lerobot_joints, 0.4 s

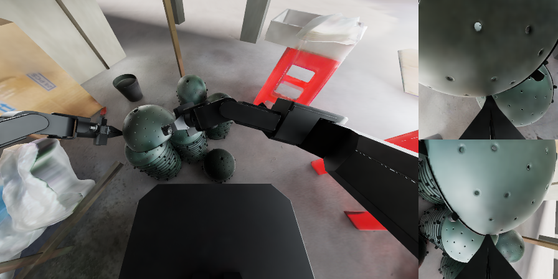R joints -54 12 75 -99 -8 35 44, 504 141 411, 38 66 -64, 62 33 71, 0. L joints 49 -76 -74 91 2 -39 24, 479 368 361, 30 -63 -72, -89 8 -44, 0. Torso joints 322. Base. Camera 218 22 771, 50 0 -87, 0 -100 0
{"right_j1.pos": -54.3, "right_j2.pos": 12.3, "right_j3.pos": 74.9, "right_j4.pos": -98.9, "right_j5.pos": -7.6, "right_j6.pos": 34.6, "right_j7.pos": 43.5, "right_grip.pos": 0, "left_j1.pos": 48.7, "left_j2.pos": -76.4, "left_j3.pos": -74.0, "left_j4.pos": 91.2, "left_j5.pos": 1.8, "left_j6.pos": -39.0, "left_j7.pos": 24.3, "left_grip.pos": 0, "t1.pos": 322.2, "forward.pos": 0.0, "left.pos": 0.0, "turn_left.pos": 0.0}

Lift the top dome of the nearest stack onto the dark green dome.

{"right_j1.pos": -54.2, "right_j2.pos": 16.8, "right_j3.pos": 74.9, "right_j4.pos": -102.6, "right_j5.pos": -7.4, "right_j6.pos": 35.4, "right_j7.pos": 42.0, "right_grip.pos": 0, "left_j1.pos": 48.5, "left_j2.pos": -75.8, "left_j3.pos": -73.7, "left_j4.pos": 95.5, "left_j5.pos": 3.7, "left_j6.pos": -38.3, "left_j7.pos": 19.4, "left_grip.pos": 0, "t1.pos": 322.2, "forward.pos": 0.0, "left.pos": 0.0, "turn_left.pos": 0.1}
